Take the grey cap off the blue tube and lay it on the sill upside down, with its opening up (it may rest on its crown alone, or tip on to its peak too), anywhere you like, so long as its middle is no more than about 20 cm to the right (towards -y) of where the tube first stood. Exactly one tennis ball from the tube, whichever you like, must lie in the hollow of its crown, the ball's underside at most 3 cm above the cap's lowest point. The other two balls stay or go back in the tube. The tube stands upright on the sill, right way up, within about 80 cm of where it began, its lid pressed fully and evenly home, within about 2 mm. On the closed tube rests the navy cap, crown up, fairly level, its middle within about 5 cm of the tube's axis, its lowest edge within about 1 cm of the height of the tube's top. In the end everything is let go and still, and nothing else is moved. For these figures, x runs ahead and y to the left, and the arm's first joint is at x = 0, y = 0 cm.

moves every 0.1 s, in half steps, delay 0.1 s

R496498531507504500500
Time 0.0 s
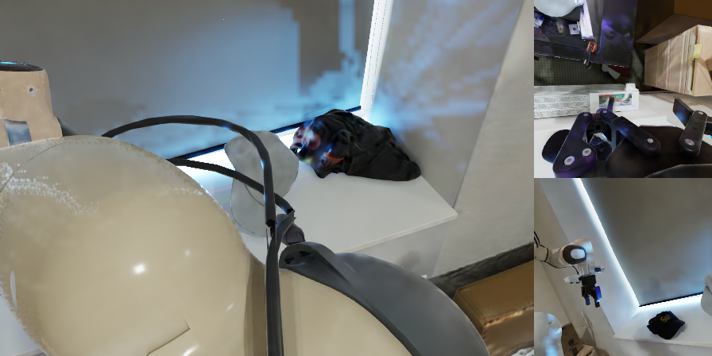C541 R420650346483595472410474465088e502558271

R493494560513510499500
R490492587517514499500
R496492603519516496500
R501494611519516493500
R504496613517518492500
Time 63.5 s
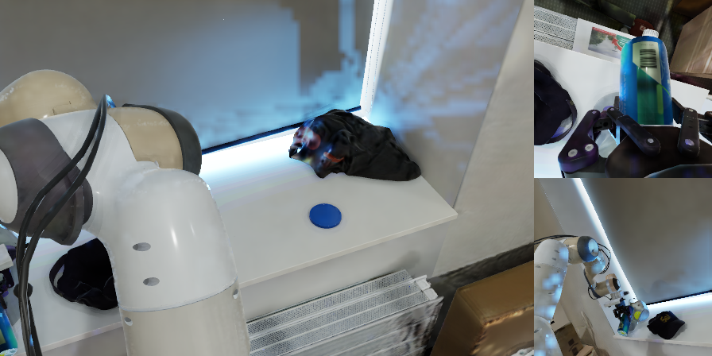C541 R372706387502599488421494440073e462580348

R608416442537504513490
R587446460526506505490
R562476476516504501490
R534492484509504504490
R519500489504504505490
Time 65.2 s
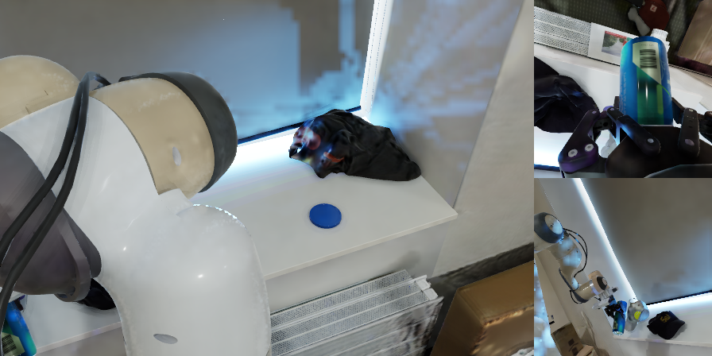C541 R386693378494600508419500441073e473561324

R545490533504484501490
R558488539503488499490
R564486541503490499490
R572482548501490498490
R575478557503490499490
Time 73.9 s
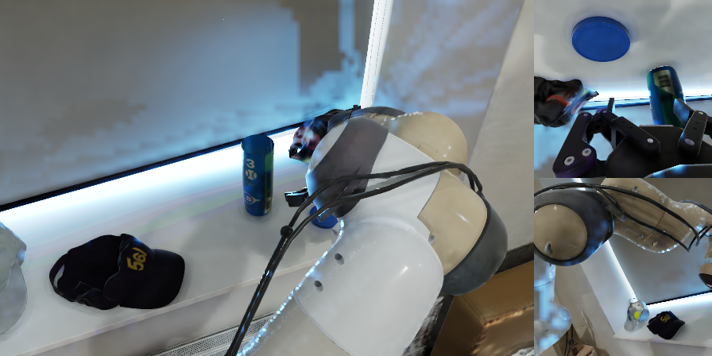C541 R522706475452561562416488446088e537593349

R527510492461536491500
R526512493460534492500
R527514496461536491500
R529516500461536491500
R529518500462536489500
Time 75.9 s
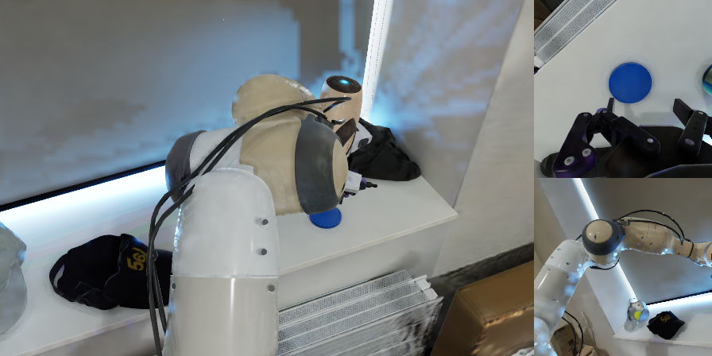C541 R536715478496599511403494525088e499601370

R526522508488514489500
R520522506492510490500
R518522502493508493500
R516522498494506494500
R517520497494506494500
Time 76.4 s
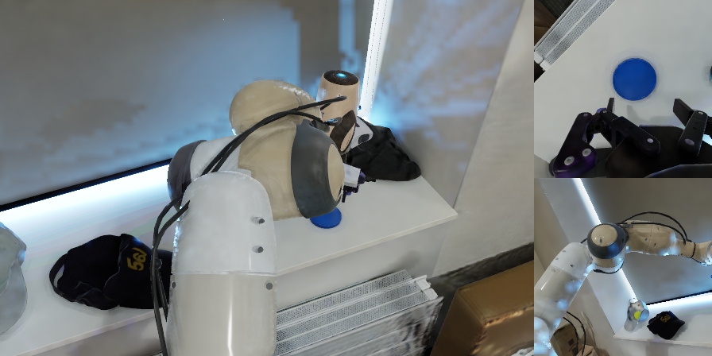C541 R538716480499600507405497530088e498605372

R515518496496506495500
R512516496496504495500
R508512498
R504506501
hold
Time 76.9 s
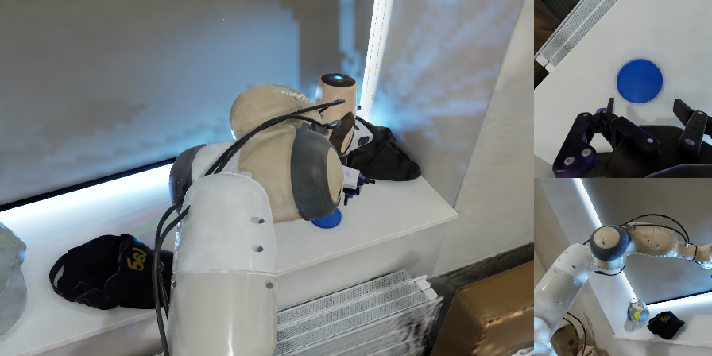C541 R539718479502600505405501532088e498607372

hold
R501496498
hold
hold
hold
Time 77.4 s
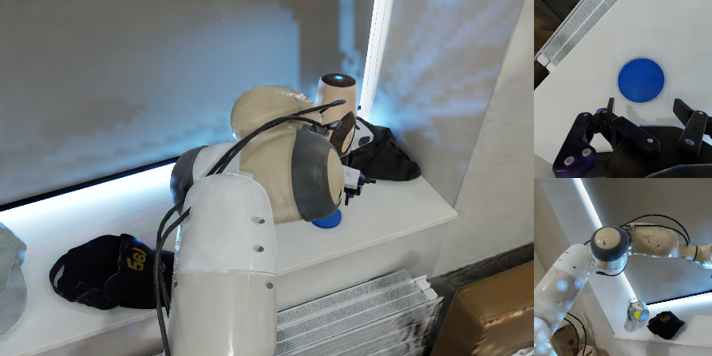C541 R540718479503600504406501533088e499608372

R496498499
R496498499
R496498499
R496498499
R494512491
R491524484496498502500
R492526483
R494532479
R496532481496500499500
R498532482
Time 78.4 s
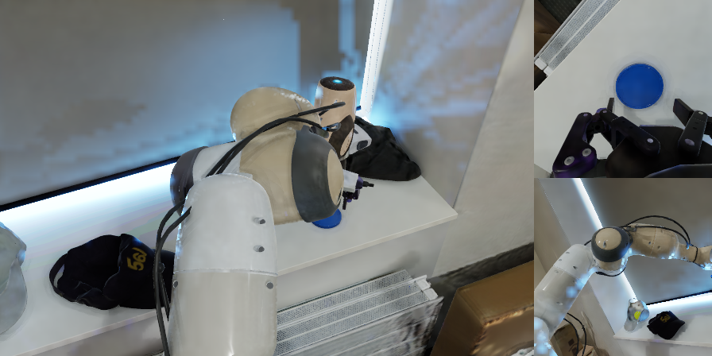C541 R538721478502600502405501532088e499608373

R498526484
R498524484
R500522486498500499500
R500522486
R501522488
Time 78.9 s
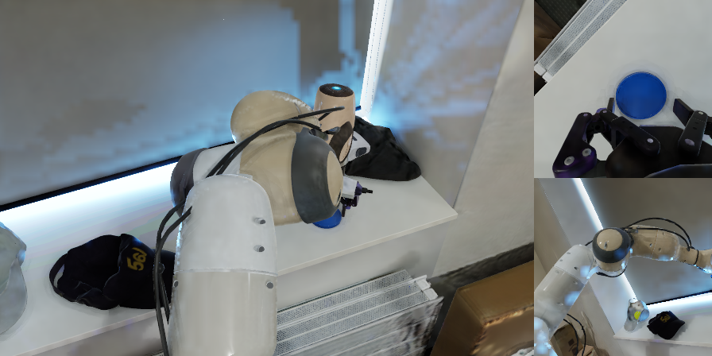C541 R538724475501600500405501532088e499609373

R501524488
R501518491
R502514494
R502510497
R503510499
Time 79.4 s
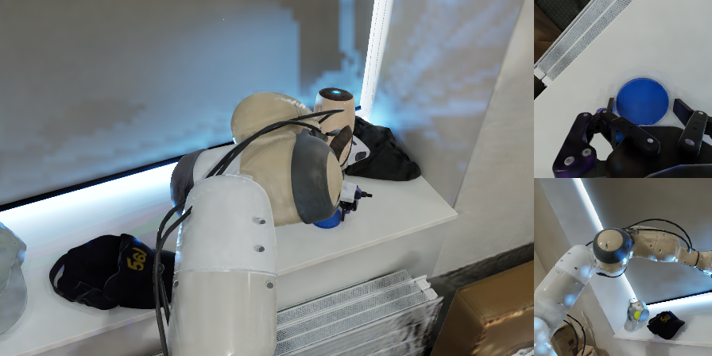C541 R538726474501600499405501533088e499609373

R503510499
R503510499
R503508499
R500504500
hold
hold
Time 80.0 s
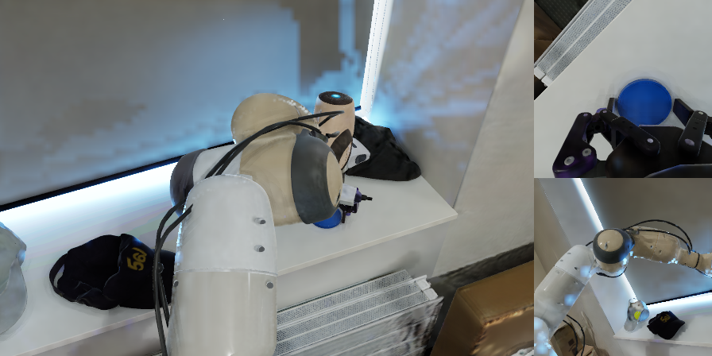C541 R538728474502600500406502533088e498609373

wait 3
R501496498
R501496498
R501496498
R501496498
R501498498497500501472
R502498497497500501472
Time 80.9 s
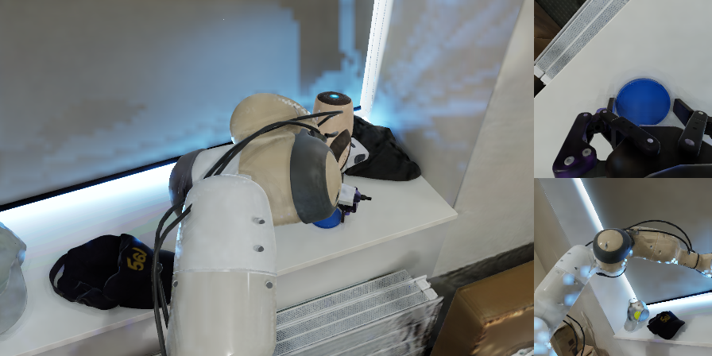C541 R538728474502600501405502532086e498609373

R502500497497500501476
R498496496497500501483
R499498494497500501484
R499498494497500501484
R499498494
R499498494
R499498494
R499498494
R497478491496502502490
R496458485493504503490
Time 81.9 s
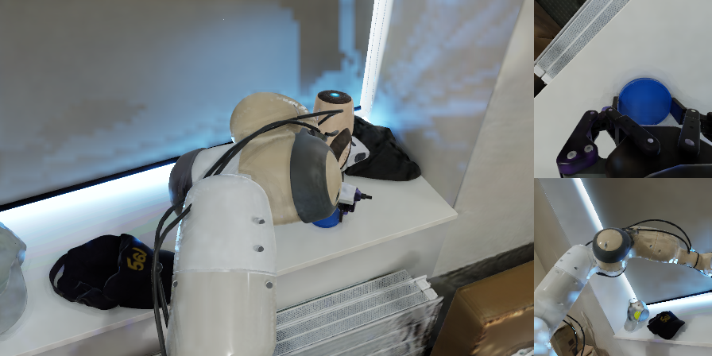C541 R538727474502600501405502532077e498608373

R494418487495504504490
R494388491
R492360497
R493344500500502500490
R491340499
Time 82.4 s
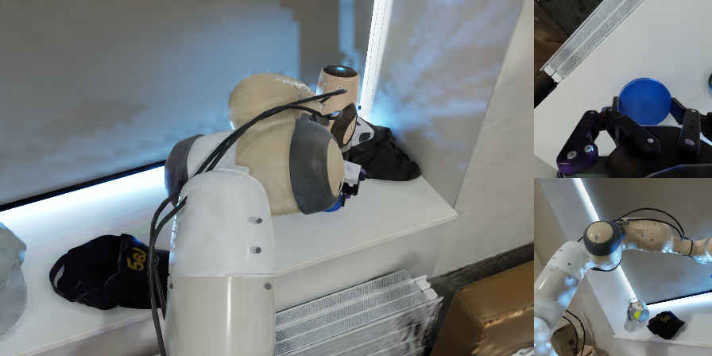C541 R538710474500600499405500532077e498600369

R493344496
R494348494498502499490
R496352495
R491366503499498497490
R482380512499496497490
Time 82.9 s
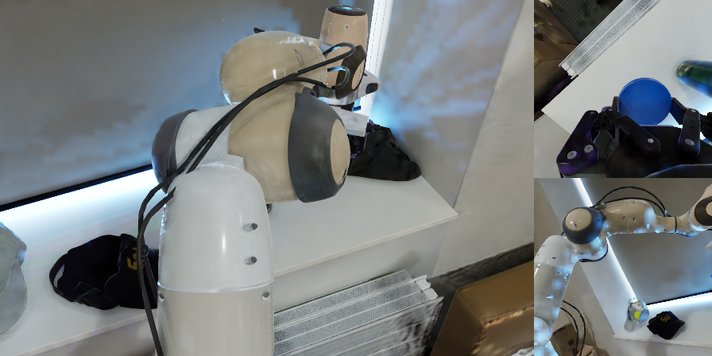C541 R537677472499600499405500531077e497587362

R457414522501488496490
R437444530501484496490
R447474529499486497490
R444494530499484497490
R451504527501484498490
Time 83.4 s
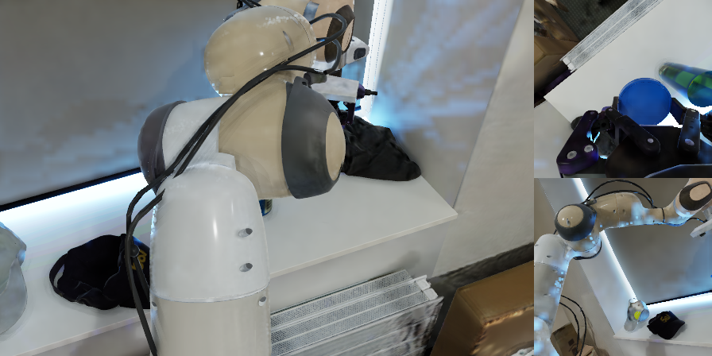C541 R528665474500600499403500524077e495583359

R455506528501484498490
R458506527501486498490
R465506527501488498490
R471506526501490498490
R478506526501492498490
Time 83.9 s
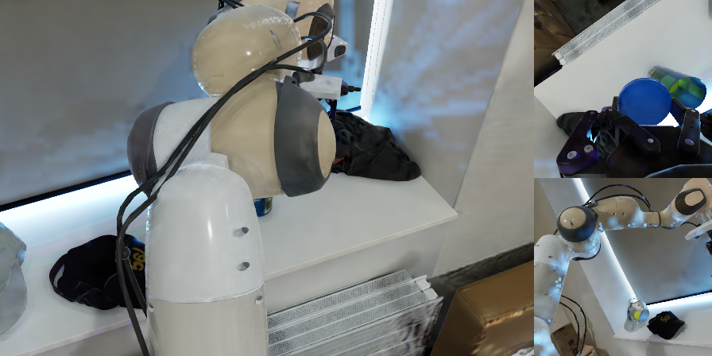C541 R519665475499600499401500516077e492584359

R481504526501492498490
R482504527501492498490
R482504527501492498490
R482506527501494498490
R488506526
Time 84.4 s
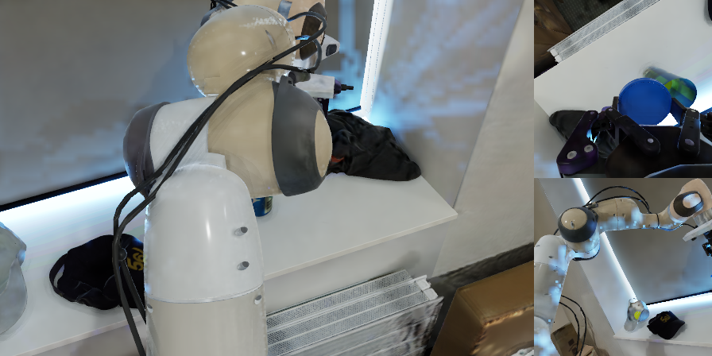C541 R515665476499600499401499512077e491584359

R494506523
R499506523
R502506523
R502506523
R502506523
R500504522
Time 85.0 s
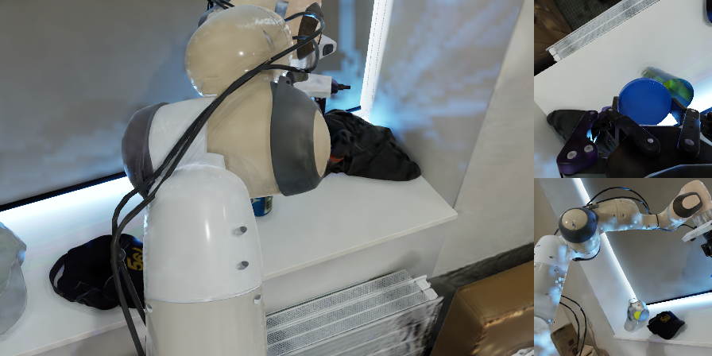C541 R514665476499600499401499511077e491584360

R501502520
R502496516
R503494509
R502492504
R500494500
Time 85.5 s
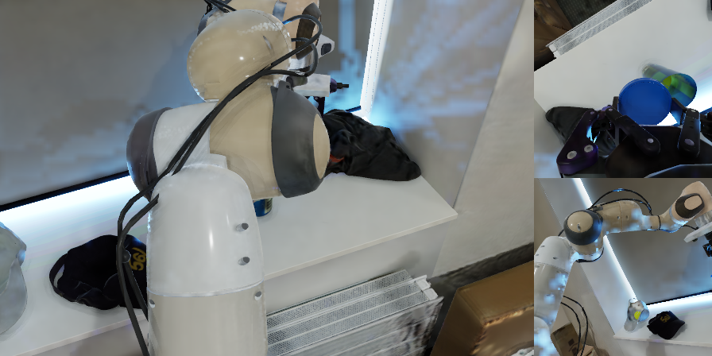C541 R514666479500600499401500510077e491587362

hold
R497500498
R498502496
R498502496
R498502496
R499502497
R499502497
R499502497
R499502497
R486510500503502499490
R470518502503504499490
R448522506
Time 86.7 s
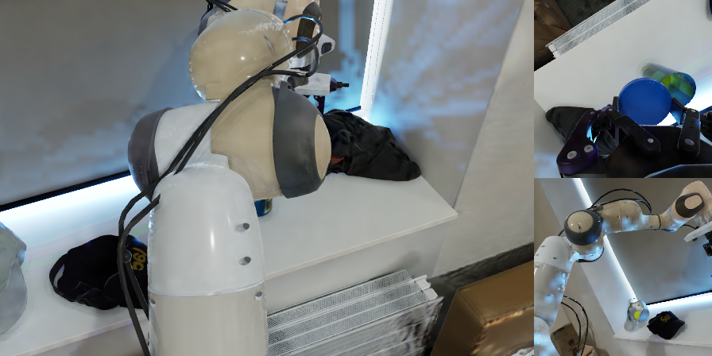C541 R514666479499600499401500511077e491587362

R437520511506502499490
R448514513507500497490
R456512512508500498490
R464510510507500500490
R470508509507502500490
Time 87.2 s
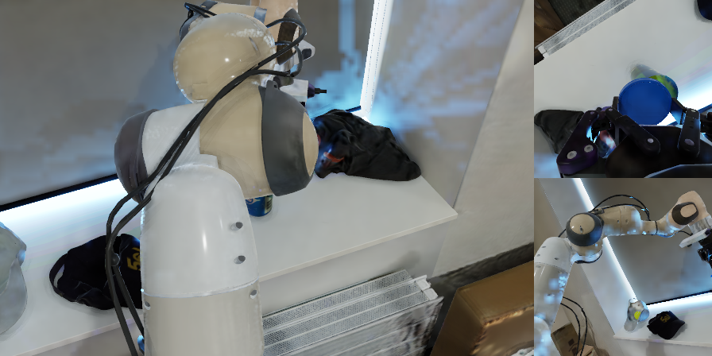C541 R504670480499600499401499512077e488587362

R473506508507502500490
R474504509507500500490
R476504508
R481506507
R484508506506498499490
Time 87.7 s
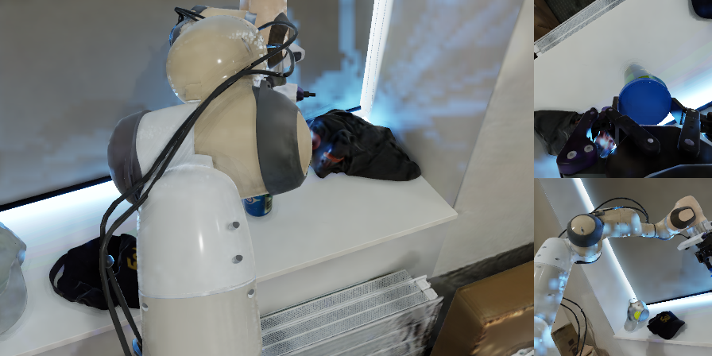C541 R499671481499600500401499512077e487587362

R484510506
R488508507
R493504507
R497502508
R500500507
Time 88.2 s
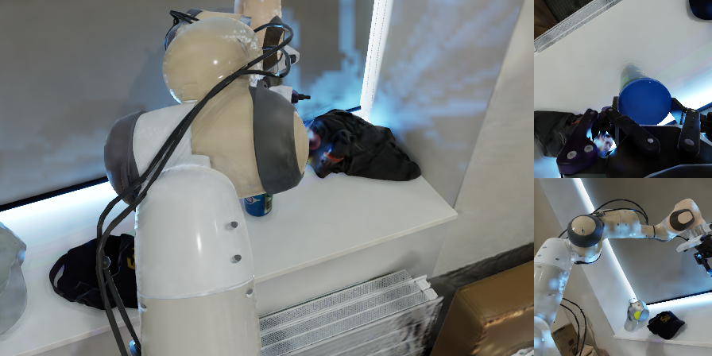C541 R496673480499600500401499511077e486587362

R499500504
hold
hold
R502496497
R503494495
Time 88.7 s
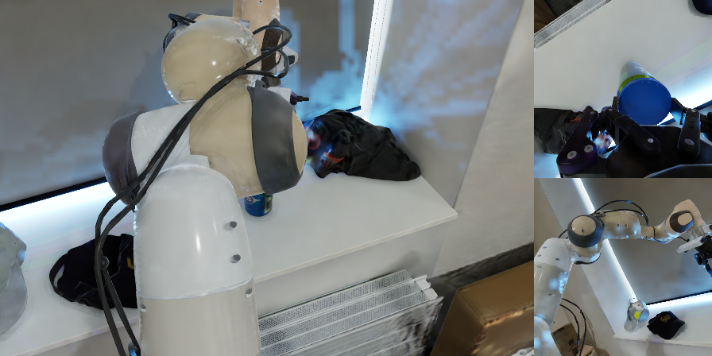C541 R496674482499600502401499511077e485587362

R503494495
R502496497
hold
hold
hold
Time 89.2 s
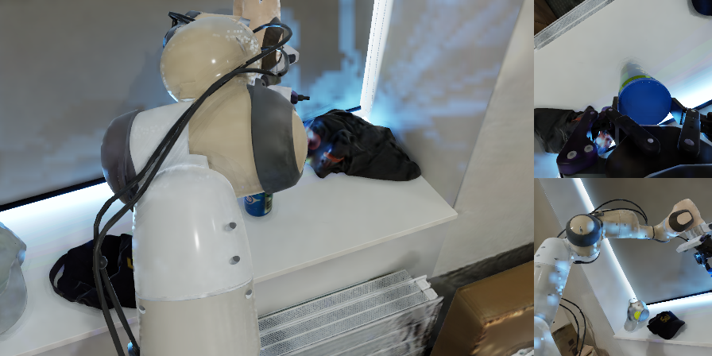C541 R496673481499600502401499511077e485586361

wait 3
R502508501498498499490
R501514498
R501520498496498499490
R501524498
R503526499
R502526501496498499490
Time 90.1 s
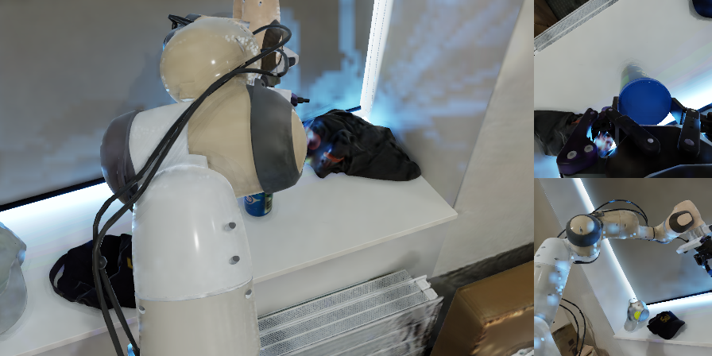C541 R497674480500600501401500511077e485586361

R502526501
R501524503
R500526500
R501530498
R501530498
R499528497
R500522500
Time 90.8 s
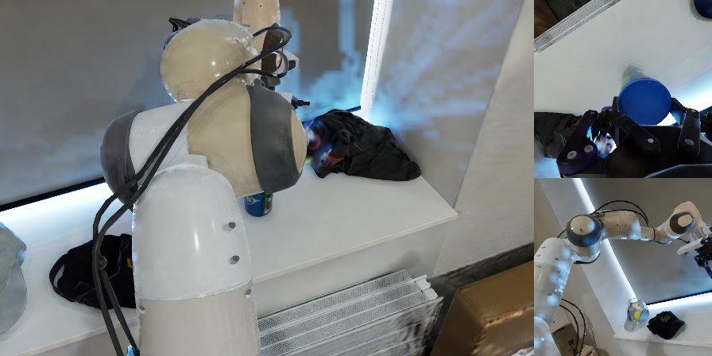C541 R497676480500600501401500511077e485586361

R499516504
R499516504
R499516504
R499516504
R499516504
R499516504
R501516503
R499514502
R501514498
R500508500
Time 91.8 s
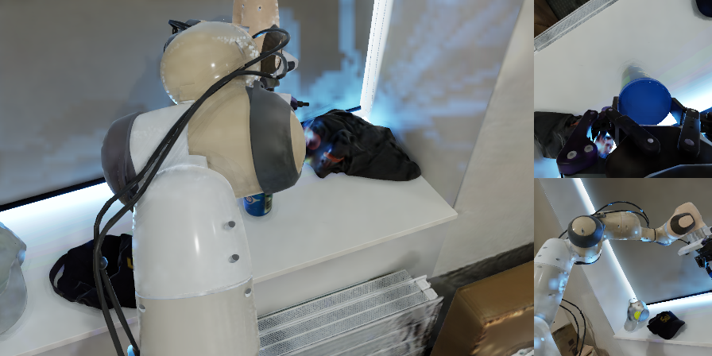C541 R497677480500600501401500511077e485587362

R501506496
R501504496
R501504496
R501504496
R501504496
R501504496
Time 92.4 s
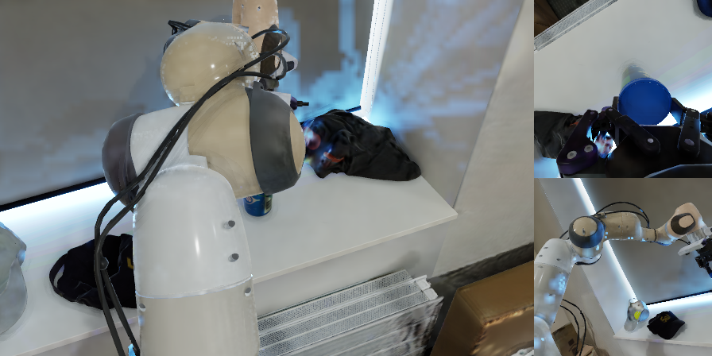C541 R497677481501600500401501510077e485588362

R501504496
R501504496
R501504496
R501504496499500502514
R501504496499500502511
R501504496499500502511
hold
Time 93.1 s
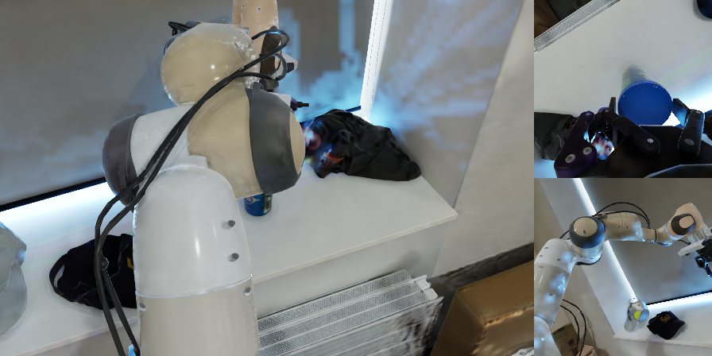C541 R497679480501600498401501510088e485588362

R501486503
R499478504
R498478506
R496482502
R496488499
